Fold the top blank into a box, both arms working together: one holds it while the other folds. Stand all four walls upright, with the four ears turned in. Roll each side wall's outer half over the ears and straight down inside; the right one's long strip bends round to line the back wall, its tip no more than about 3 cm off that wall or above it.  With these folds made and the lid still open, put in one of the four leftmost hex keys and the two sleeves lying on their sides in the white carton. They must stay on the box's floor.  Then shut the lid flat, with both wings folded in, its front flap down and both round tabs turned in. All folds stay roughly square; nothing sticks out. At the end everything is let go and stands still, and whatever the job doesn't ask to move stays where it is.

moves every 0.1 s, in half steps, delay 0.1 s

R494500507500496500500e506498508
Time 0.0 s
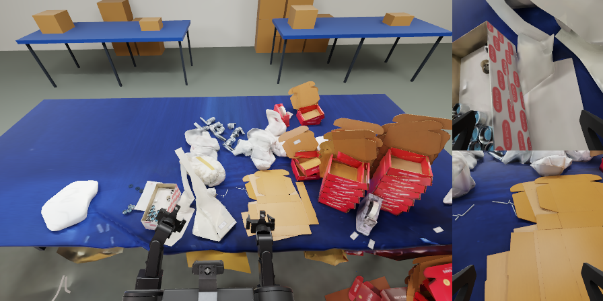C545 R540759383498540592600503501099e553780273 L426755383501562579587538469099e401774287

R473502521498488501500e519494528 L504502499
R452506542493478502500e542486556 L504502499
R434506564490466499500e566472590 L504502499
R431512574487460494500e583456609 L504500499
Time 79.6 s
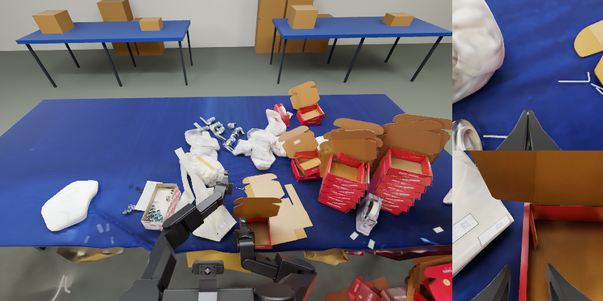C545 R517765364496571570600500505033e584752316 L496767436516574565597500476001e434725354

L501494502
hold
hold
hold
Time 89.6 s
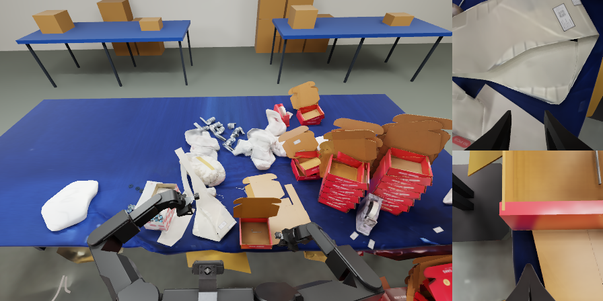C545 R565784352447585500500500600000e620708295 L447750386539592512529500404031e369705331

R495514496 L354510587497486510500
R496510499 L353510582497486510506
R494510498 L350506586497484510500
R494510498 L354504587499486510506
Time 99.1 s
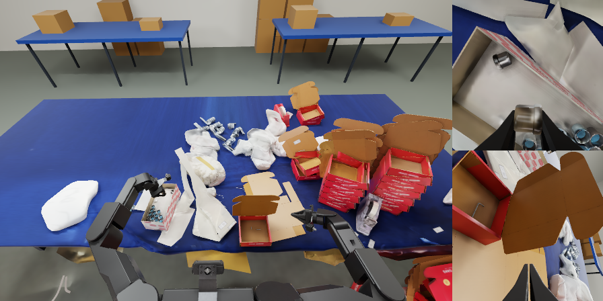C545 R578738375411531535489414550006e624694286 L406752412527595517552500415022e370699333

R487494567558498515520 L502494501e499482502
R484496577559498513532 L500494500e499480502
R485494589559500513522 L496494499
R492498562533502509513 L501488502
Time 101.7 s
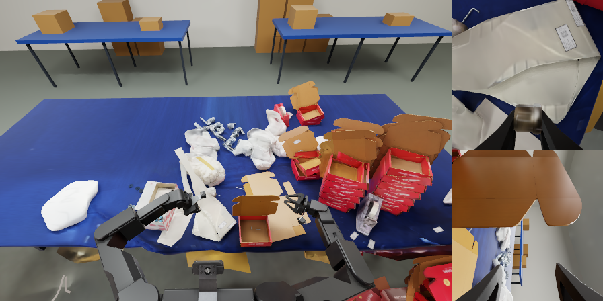C545 R573735394408500540500400499049e618712300 L462750384540590515533501406021e376705337

L643504417503522490490
L638510426502520492490
L638514428498522491490
L633524449499520498490
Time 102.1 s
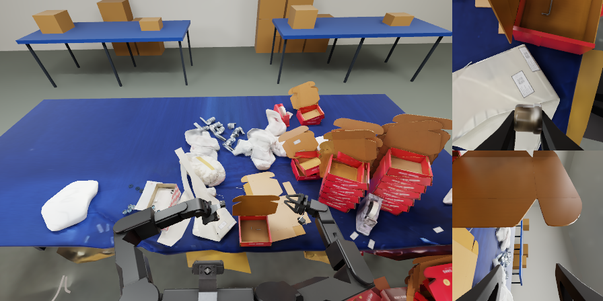C545 R573735394408500540500400499049e618712300 L488749372547588512523502403021e390711346

L629530465499520504490
L629540485496518507490
L622546508497512512490
L609552519499506512490
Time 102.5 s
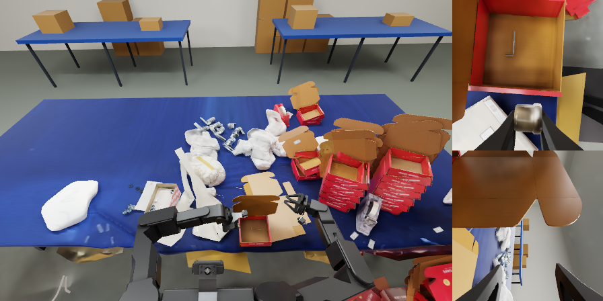C545 R573735394408500540500400499049e618712300 L510753364548588505508501400021e409715353

L601552519500506508490
L589562517498502506490
L582572518499496504490
L571576508499496504490
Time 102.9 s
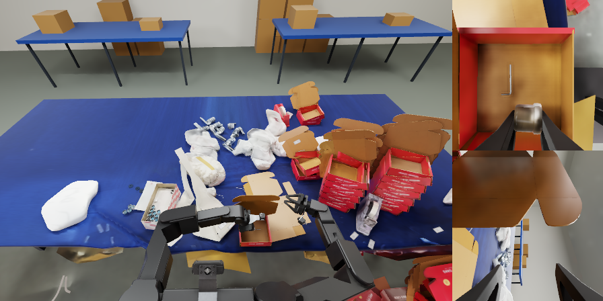C545 R573735394408500540500400499049e618712300 L530762366544590502502501400021e431716357

L561580497496496505490
L540574499497496503490
L527566501
L508556502
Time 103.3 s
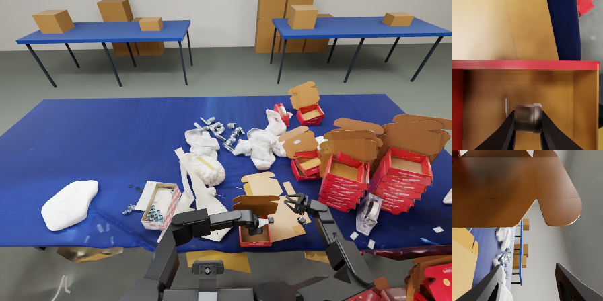C545 R573735394408500540500400499049e618712300 L543774366543590503503502400021e445720355

L504546501
L507526496
L508516494
L508510494
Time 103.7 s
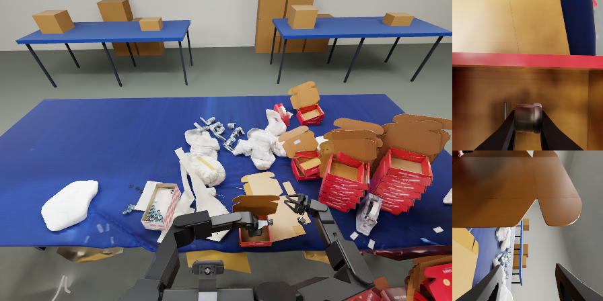C545 R573735394408500540500400499049e618712300 L542780367542590503504502400021e446723354

L508510494
L507510496
L506508495
L502506499
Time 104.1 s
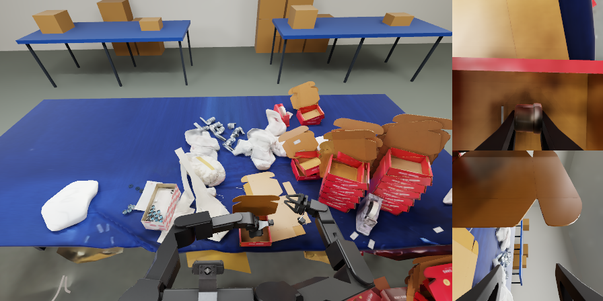C545 R573735394408500540500400499049e618712300 L543781367542591503504501400021e447723354

hold
hold
hold
hold
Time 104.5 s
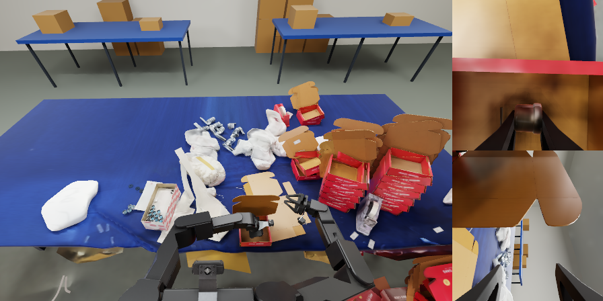C545 R573735394408500540500400499049e618712300 L543782367542591503504501400021e447723353

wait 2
L500500500500500500509
L500498500
L500498500500500500514
L500498500500500500512
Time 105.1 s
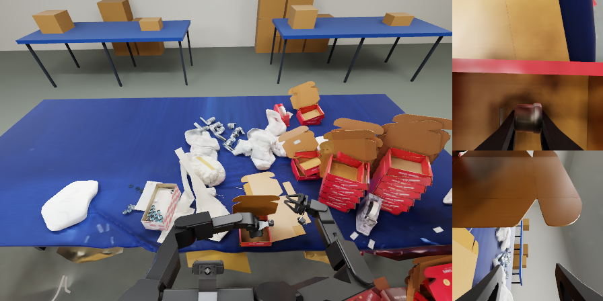C545 R573735394408500540500400499049e618712300 L544782367542591503504501400023e447723353

L496474499500500500511
L492450500
L475422499
L461400505502502494500
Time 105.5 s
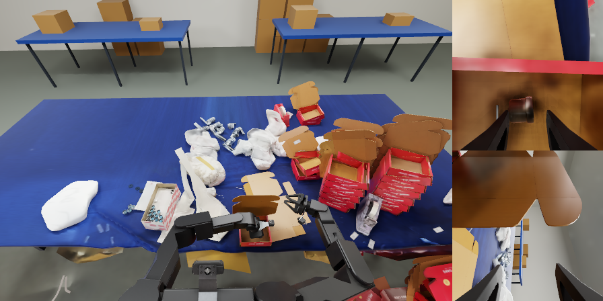C545 R573735394408500540500400499049e618712300 L543779365541591501504499400035e446723354

L430400513
L416408511
L404414501504498495500
L396418499506490493500
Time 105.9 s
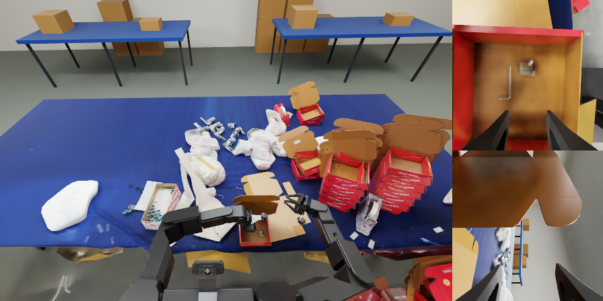C545 R573735394408500540500400499049e618712300 L530763367541591501506499400035e431717356

L379428492505482491500
L370434487505476489500
L365444492503474488500
L366454494503474488500
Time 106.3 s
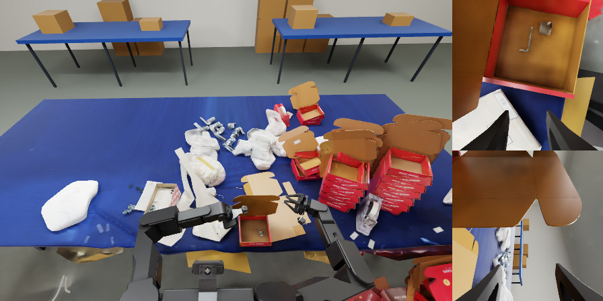C545 R573735394408500540500400499049e618712300 L510753368544589510520501402035e411715354

L367470513504488495500e372466446
L369476529508504502500e384446448
L366482567513510512500
L370490583513516514500
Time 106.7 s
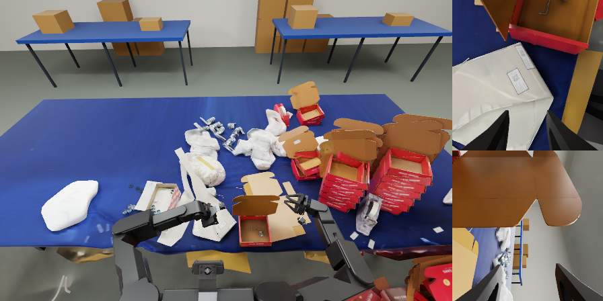C545 R573735394408500540500400499049e618712300 L481747371545588515524504403035e385710343

L365504605510510515500
L359508611508508517500
L359508613508508517505
L359506613510508517505
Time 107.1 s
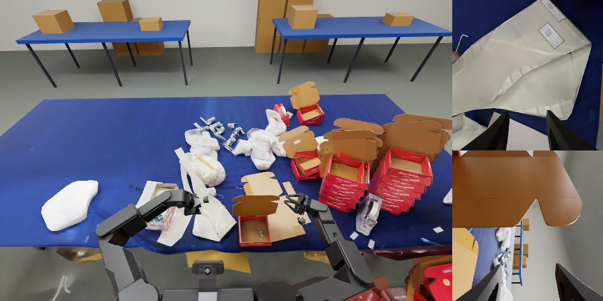C545 R573735394408500540500400499049e618712300 L459748386539591513505512401035e376701338

L357504611510506517500
L358504609508506515500e513486512
L362500608509508513500e527498522
L382492605508508507500
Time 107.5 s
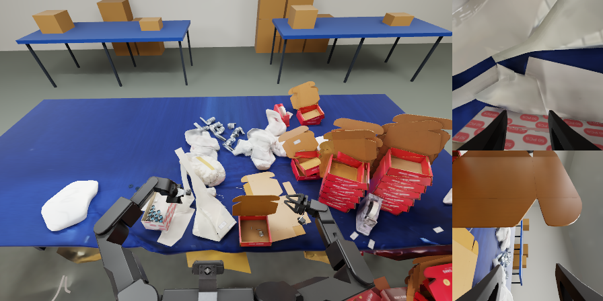C545 R573735394408500540500400499049e618712300 L431752405527595515489519402038e377696340

L389490601507508504500
L399486596505512497500
L417482563505512510500e558392538
L437476530502506515500e534432518
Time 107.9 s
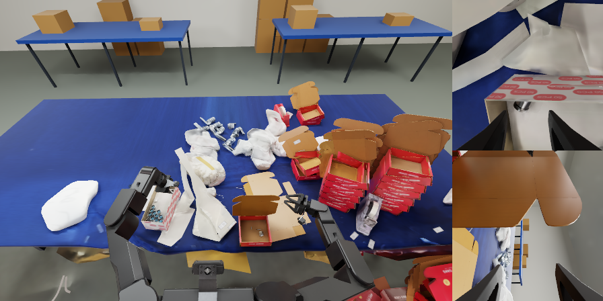C545 R573735394408500540500400499049e618712300 L414754422528594518480524405038e385692346

L464488508502498509500
L492500500
hold
L497500497
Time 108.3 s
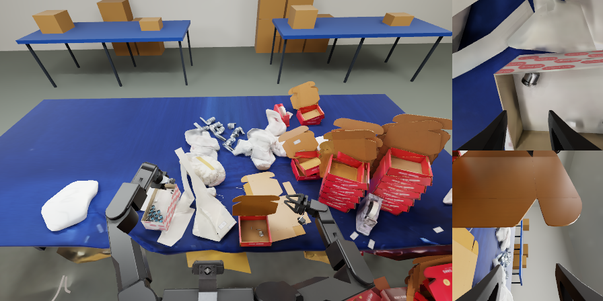C545 R573735394408500540500400499049e618712300 L408751425523595519477524406038e389684348

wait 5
L505530506
L510560509
L513576506
L517572507
L515550513
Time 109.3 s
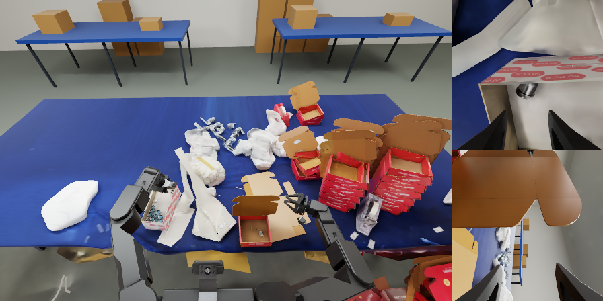C545 R573735394408500540500400499049e618712300 L409762426524595519478524406038e392690350

L509544511
L501532504
L498522501
L497512503
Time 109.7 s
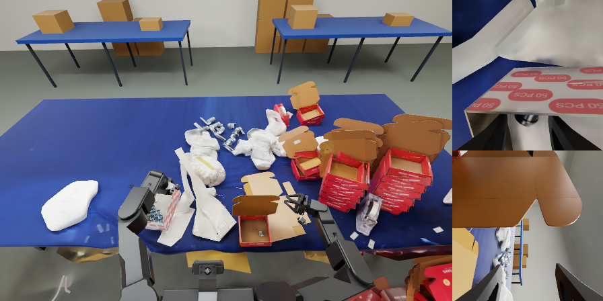C545 R573735394408500540500400499049e618712300 L412769427525595519478524406038e396694352

L499510504
L502512501
L502514501
L501510502499500504470
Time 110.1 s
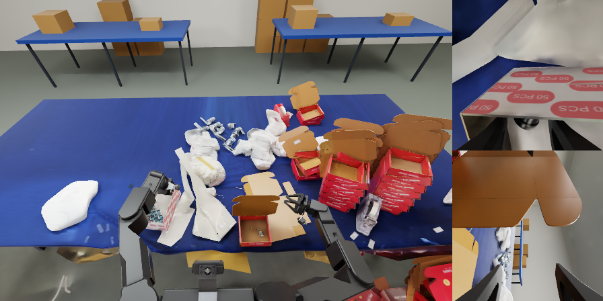C545 R573735394408500540500400499049e618712300 L412770428525595519478525406038e397694352

L499506502499500504470
L499504502499500504482
L500504500499500504484
L500504500499500504484
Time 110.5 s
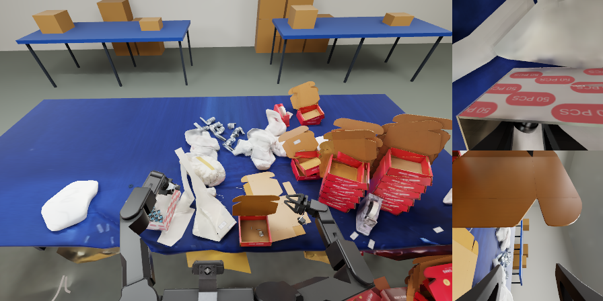C545 R573735394408500540500400499049e618712300 L412771428524595519479524405025e398695352

L502502501499500502484
L497474497
L492444491
L495420490501500498490
L490400497506496495490
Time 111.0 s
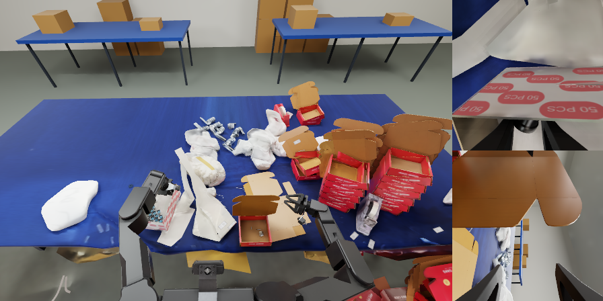C545 R573735394408500540500400499049e618712300 L411770426522596516479521405025e397694352

L506400495509484492490
L521410485507474490490
L523442492506486487490
L511482497505498491490e482502489
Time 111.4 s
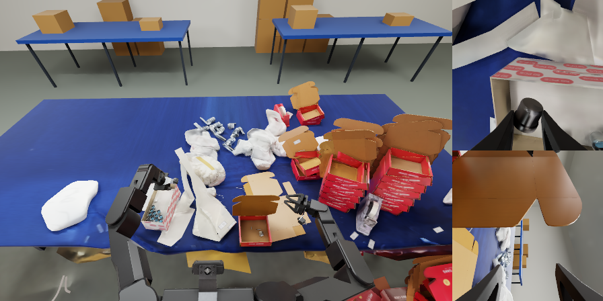C545 R573735394408500540500400499049e618712300 L411753423520596520492522403025e386692347

Le493486496
L484496497500502506490
L488480505
L492480506
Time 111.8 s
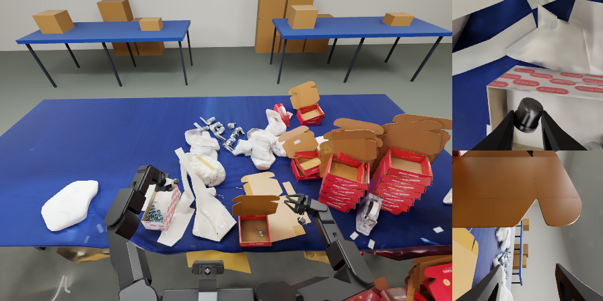C545 R573735394408500540500400499049e618712300 L413753422524595520493522403025e385693346

L495486503
L498496499
hold
hold
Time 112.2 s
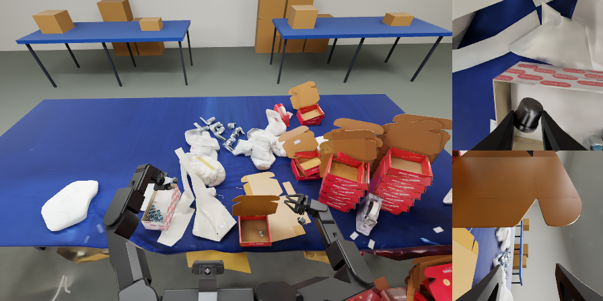C545 R573735394408500540500400499049e618712300 L412751423524595521494524403025e384692345

hold
L551498467497496495490
L601498431495494490490
L632512411493498481490
L617528399488500492490
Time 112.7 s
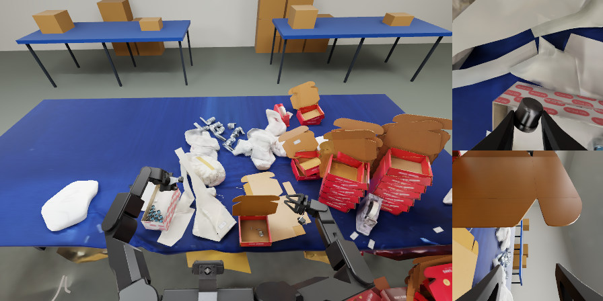C545 R573735394408500540500400499049e618712300 L425747417529593522502523403025e381698342

L621516400490502493490
L631508401492504491490
L632512397491504489490
L633514395489502488490
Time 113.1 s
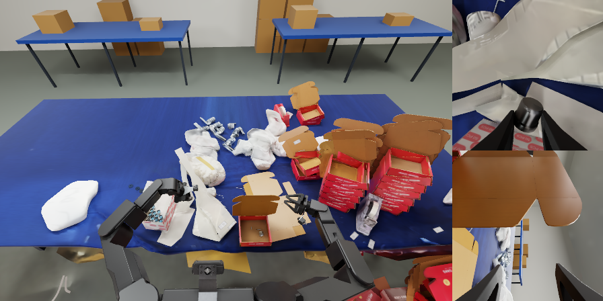C545 R573735394408500540500400499049e618712300 L448748400535592518509516402025e378704339

L635512393489502486490
L644508392490504485490
L644506392490504485490
L641506395490504485490e564538531
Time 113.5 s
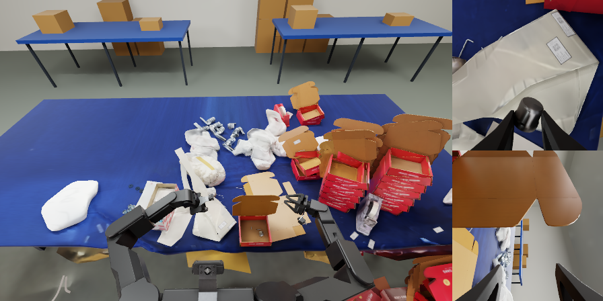C545 R573735394408500540500400499049e618712300 L468749386540590516516510402025e381710340

L637510407489504486490e575534534
L634516418491504489490
L633524443493510496490
L632536455493518504490
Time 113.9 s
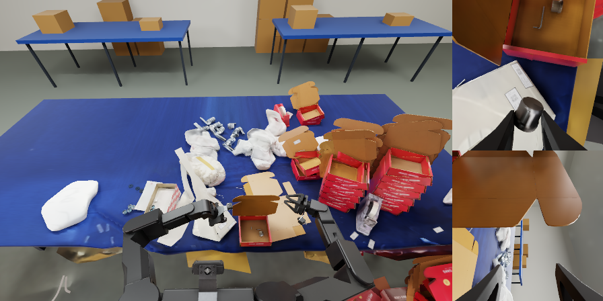C545 R573735394408500540500400499049e618712300 L496750370548587511518503402025e397717348

L629544485495516509490
L622552510496512513490e635486537
L598564520497506512490e614488523
L581568522500504508490
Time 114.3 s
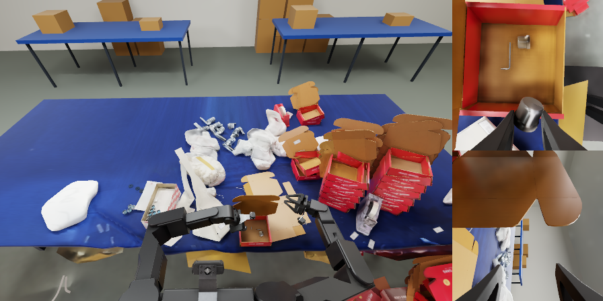C545 R573735394408500540500400499049e618712300 L521758364545589503504501400025e420720354

L552586513498498506490
L536600506494494505490
L523596494493498504490
L516582496494498505490
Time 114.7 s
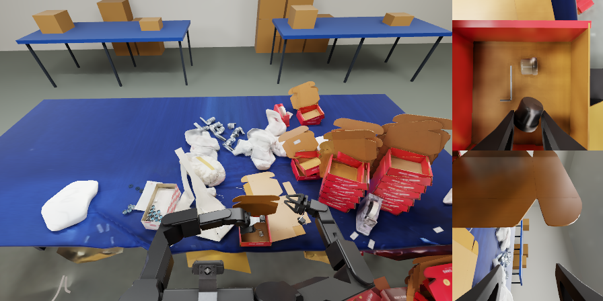C545 R573735394408500540500400499049e618712300 L532771366543590503502502400025e433721355

L510556503
L506544500
L503530497
L504520495
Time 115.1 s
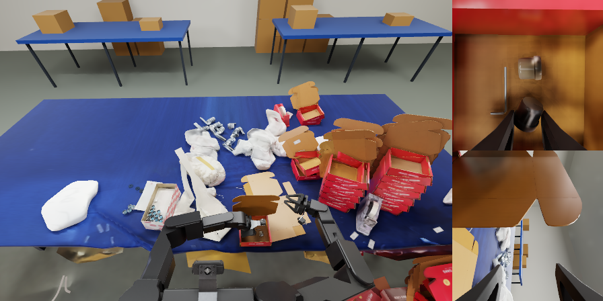C545 R573735394408500540500400499049e618712300 L533779367542591503503502400025e436725354

L506512495
L506512495
L506512495
L506512495
L503508497
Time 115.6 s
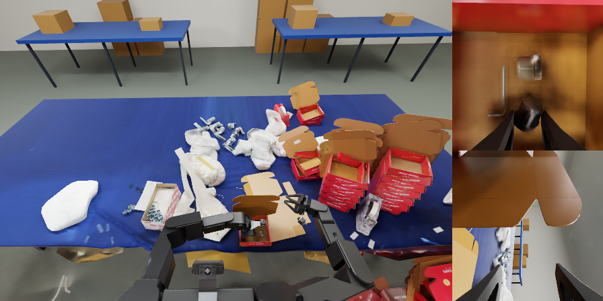C545 R573735394408500540500400499049e618712300 L533781367542591502503501400025e436725354

L502504499
hold
hold
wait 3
L500502500500500500505
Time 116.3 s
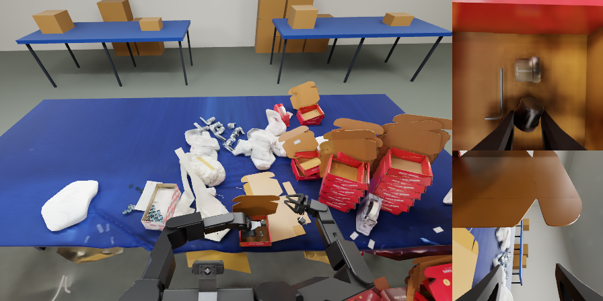C545 R573735394408500540500400499049e618712300 L533781366542591502503500400025e437726353

hold
L500502500500500500514
L500500500500500500508
L496478499500500500509
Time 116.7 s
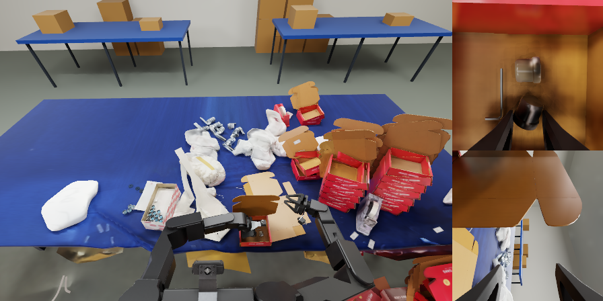C545 R573735394408500540500400499049e618712300 L534781366542591502504500400030e437726353

L492452500
L489416503502500494500
L490382507503502488500
L479366515504500485500
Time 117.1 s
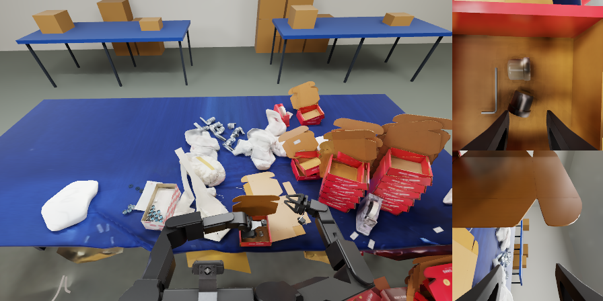C545 R573735394408500540500400499049e618712300 L533775365542591500504498400035e435724354

L477366516505500483500
L477364508506502481500
L476360510507502481500
L474352509506502481500
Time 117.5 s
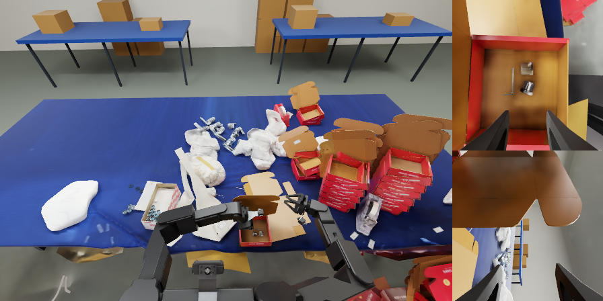C545 R573735394408500540500400499049e618712300 L530756366549587501504498400035e428717356

L474350511505502483500
L477356516507502483500
L477362521507500483500
L492394543507500492508
